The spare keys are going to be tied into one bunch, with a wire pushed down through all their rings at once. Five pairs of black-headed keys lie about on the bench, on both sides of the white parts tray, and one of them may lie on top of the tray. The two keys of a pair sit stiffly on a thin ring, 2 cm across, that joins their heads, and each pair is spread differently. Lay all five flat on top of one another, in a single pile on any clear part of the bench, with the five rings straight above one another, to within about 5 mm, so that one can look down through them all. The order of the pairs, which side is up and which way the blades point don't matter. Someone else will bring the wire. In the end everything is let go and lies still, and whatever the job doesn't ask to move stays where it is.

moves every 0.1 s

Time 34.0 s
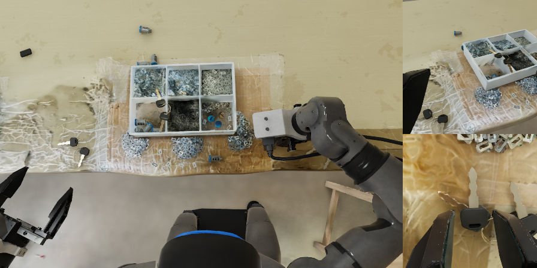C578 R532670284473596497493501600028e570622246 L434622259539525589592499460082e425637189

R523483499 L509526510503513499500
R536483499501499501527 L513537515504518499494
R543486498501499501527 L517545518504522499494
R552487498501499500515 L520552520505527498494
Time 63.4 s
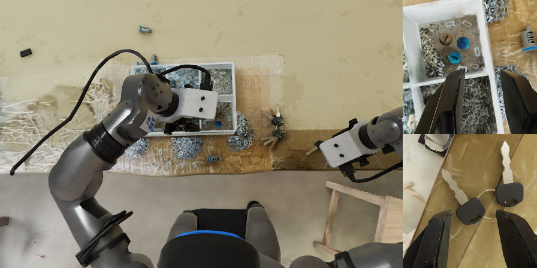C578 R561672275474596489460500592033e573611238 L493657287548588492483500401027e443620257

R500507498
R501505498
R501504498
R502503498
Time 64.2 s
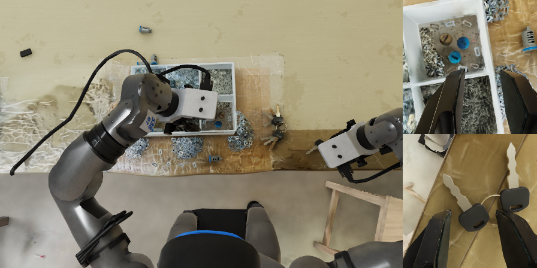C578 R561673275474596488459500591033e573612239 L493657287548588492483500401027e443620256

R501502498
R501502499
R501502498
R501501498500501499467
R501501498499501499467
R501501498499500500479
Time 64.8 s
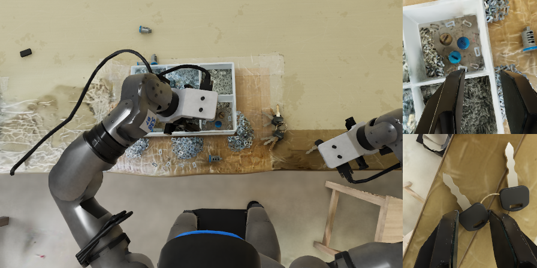C578 R561673275474596489460499592022e573612238 L493657287548588492483501401027e443620256

R500501498499500500479
R501501498499500500479
R501502498
R500501498
R501501498
R501501498
R500501498
R501501498
R501501498
R501501498
R500496499
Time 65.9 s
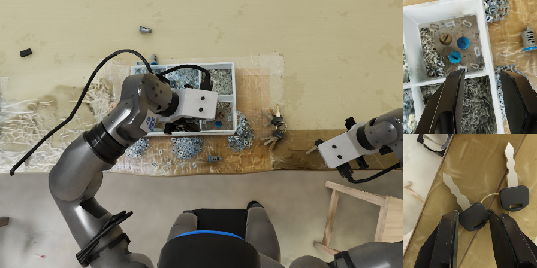C578 R561673275474596489460500591022e573611238 L493657287548588492483501401027e443620256

R500491499499502499490
R494486502499507500490
R487483507501512501490
R480485510501518502490
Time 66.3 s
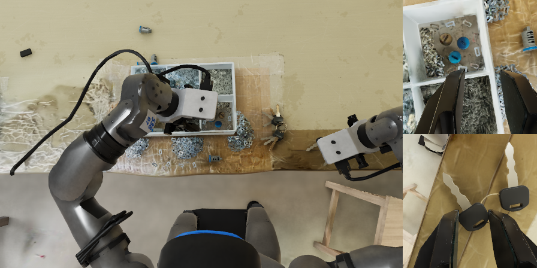C578 R560669276475596490469502595022e573609237 L493657287548588492483501401027e443620256

R477487511501522502490
R473489512500526501490
R472489513501528501490
R472490513501528501490
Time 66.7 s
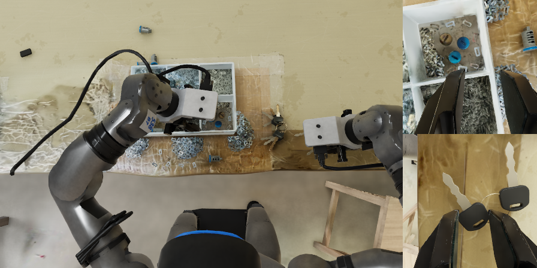C578 R552666280474596499500501600022e572606236 L493657287548588492483501401027e443620256

R471491514501528501490
R473492513500526501490
R475492512501525501490
R479492510501521501490e494499509
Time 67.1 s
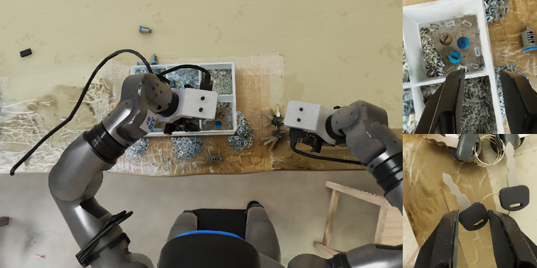C578 R544665284476597506531502595022e568604239 L493657287548588492483501401027e443620256

R481492509501517501490e495500508
R485492508502511501490
R488492508503507502490
R493494506503504502490
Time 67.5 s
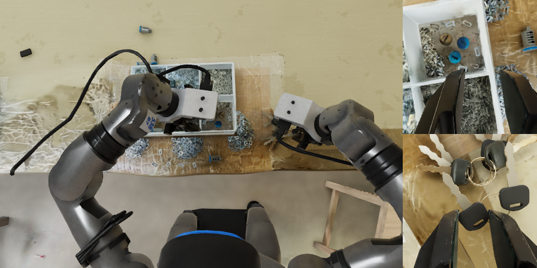C578 R541664286477597509544502590022e567604242 L493657287548588492483501401027e443620256

R495494505503501501490
R496495504
R497495504
R496495504
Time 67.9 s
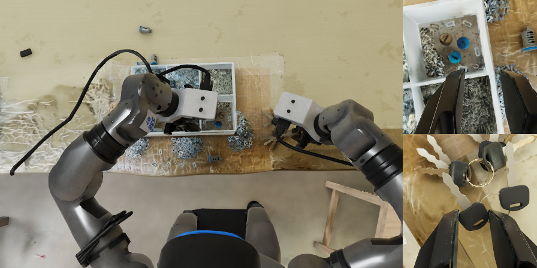C578 R541664286477597510545502589022e567604242 L493657287548588492483501401027e443620256

R496495504
R497495503
R498497502
R498498501
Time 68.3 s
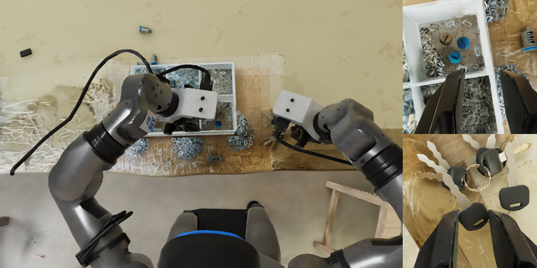C578 R540663287477597511545500589022e567604242 L493657287548588492483501401027e443620256

hold
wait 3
R494503499
R489506498500501500490
R488507497
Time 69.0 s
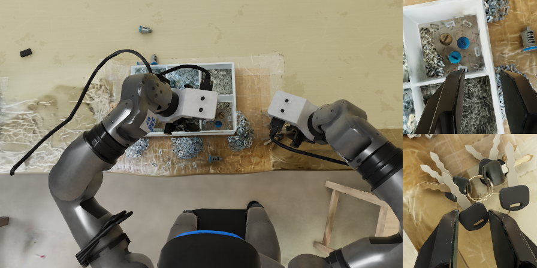C578 R537663287476596513544499590022e566604243 L493657287548588492483501401027e443620256

R491508497
R494508498
R495507498
R496506498
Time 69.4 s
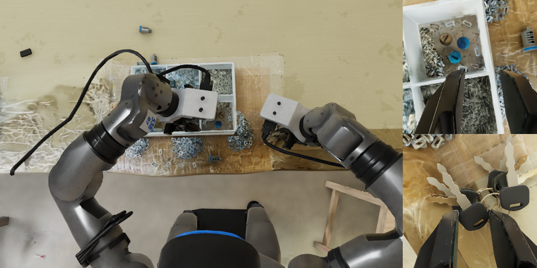C578 R534666286476596512545499589022e565604244 L493657287548588492483501401027e443620256

R498506498
R499508498
R500507499
R500505499
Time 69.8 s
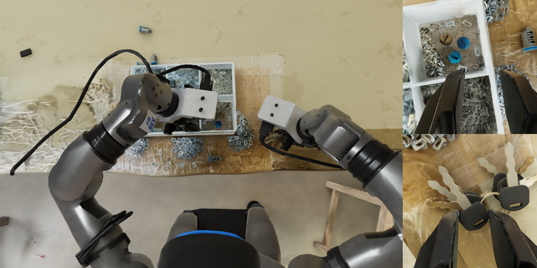C578 R534668286477596512545500589022e565605245 L493657287548588492483501401027e443620256

R500503500
R501502499
R501502499
R501501499
R501501499
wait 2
R501500500
R501498500
R501498500
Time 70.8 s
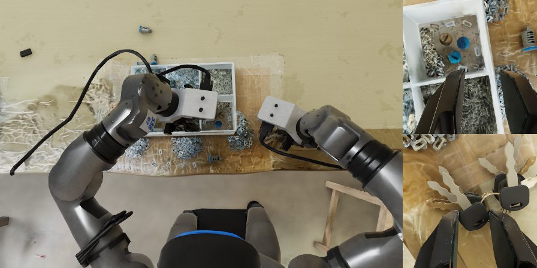C578 R534668286477596512545500589022e565605245 L493657287548588492483501401027e443620256

R502498500
R501500501
R501501501
hold
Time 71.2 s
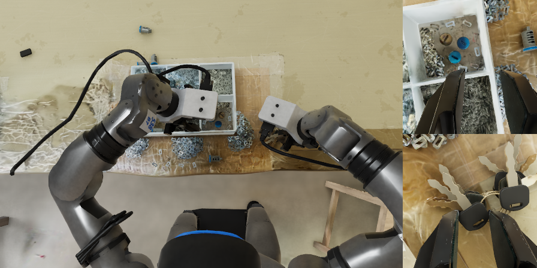C578 R534668286476596512545500589022e565605245 L493657287548588492483501401027e443620256

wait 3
R500500500500500500514
R500500500500500500508
R500500500500500500505
hold
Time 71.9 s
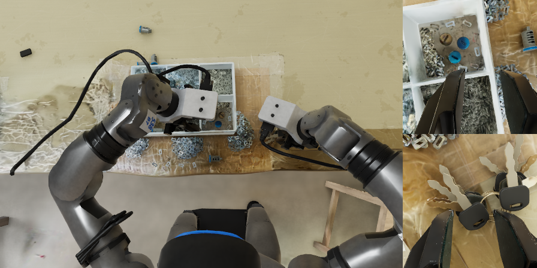C578 R534668286476596512545500589030e565605245 L493657287548588492483501401027e443620256

hold
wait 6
R501495500
R501490500
R505481498502499504500
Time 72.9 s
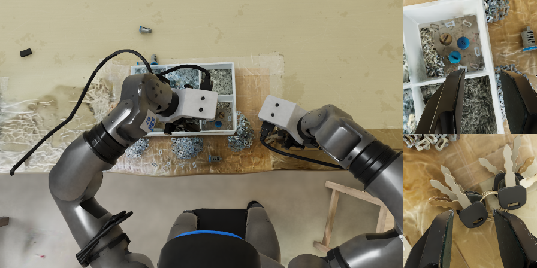C578 R534666286475596512545500589029e566604243 L493657287548588492483501401027e443620256

R510474497504498508500
R514470494506495512500
R514470491507493515500
R513476491506493514500
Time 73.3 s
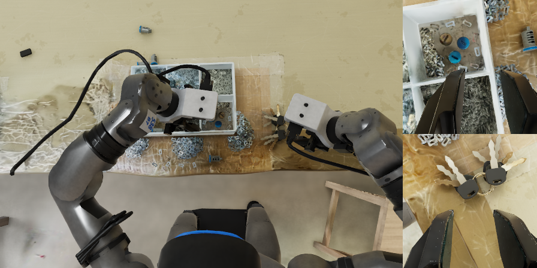C578 R540655284460590518543501590029e572605234 L493657287548588492483501401027e443620256

R510480492505493512500
R506486495504494508500
R506489498503497506500
R502494499502498503500
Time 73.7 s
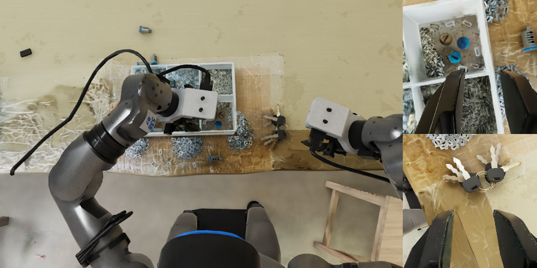C578 R542651282450584519538501593029e575607228 L493657287548588492483501401027e443620256

R501497500
hold
hold
hold
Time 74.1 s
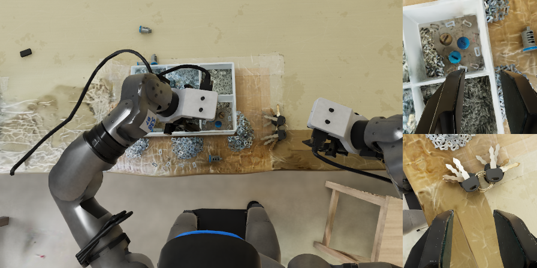C578 R542650282449584520537501593029e575607227 L493657287548588492483501401027e443620256

hold
hold
hold
hold
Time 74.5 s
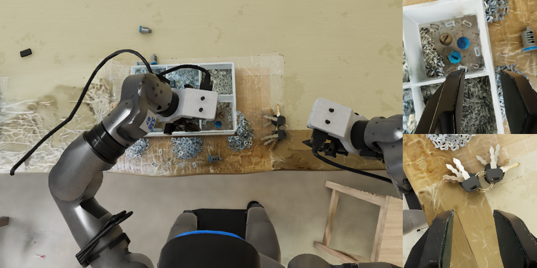C578 R542650282449584520537501593029e575607227 L493657287548588492483501401027e443620256

hold
hold
hold
hold
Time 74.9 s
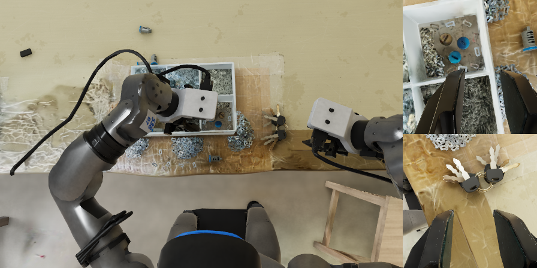C578 R542650282449584520537501593029e575607227 L493657287548588492483501401027e443620256

hold
hold
hold
hold
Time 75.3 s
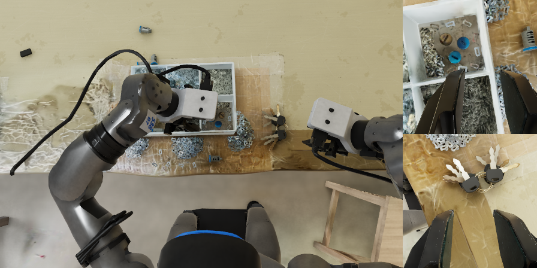C578 R542650282449584520537501593029e575607227 L493657287548588492483501401027e443620256

done
